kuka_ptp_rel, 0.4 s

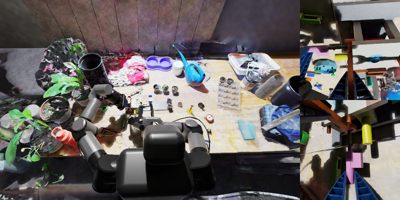R joints -63 -21 66 -103 -24 69 11, 391 154 41, 50 46 -74, 1 -85 -52, 13. L joints -67 52 -41 -62 101 83 -17, 480 159 101, 0 -51 -86, 100 -2 1, 8. Camera -89 27 1154, 51 -2 -86, -3 -100 1

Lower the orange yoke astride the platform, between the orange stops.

R: PTP_REL {A1 -0.78, A2 0.12, A3 -0.53, A4 2.38, A5 -1.22, A6 -1.58, A7 -1.28}
R: GRIP(0.0)
L: GRIP(0.0)
